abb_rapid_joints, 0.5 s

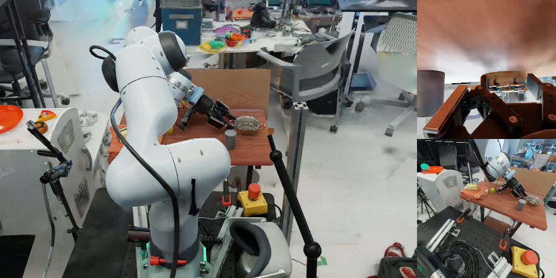R joints 27 59 -27 -84 -36 114 130, 647 -127 22, -13 -84 -53, 99 -16 0, 61. Camera -554 -116 845, 80 6 -60, 7 -100 0
MoveAbsJ [26.8,59.3,-26.8,-84.5,-36.4,114.1,130.5], vmax, fine, tool0;
g_MoveTo 60.9;

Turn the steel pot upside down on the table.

MoveAbsJ [26.8,59.4,-27.4,-84.1,-36.4,114.0,130.3], vmax, fine, tool0;
g_MoveTo 60.8;
